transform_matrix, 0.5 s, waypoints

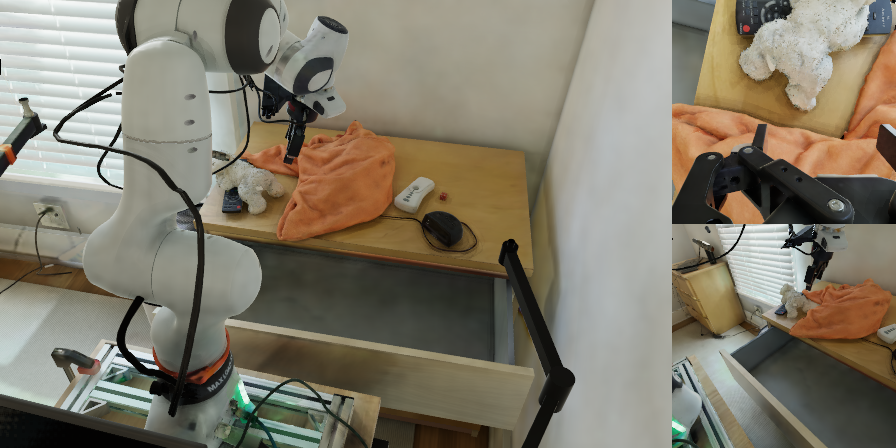R 600 40 140, 1 33 -94, 96 27 10, 88. Camera -489 -365 905, 73 19 -65, 26 -97 0
matrix: -0.286 0.958 0.006 0.600 0.905 0.269 0.329 0.040 0.313 0.099 -0.944 0.140; gripper: 0.088

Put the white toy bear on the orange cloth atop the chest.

matrix: -0.284 0.959 0.004 0.599 0.907 0.268 0.325 0.042 0.311 0.096 -0.946 0.143
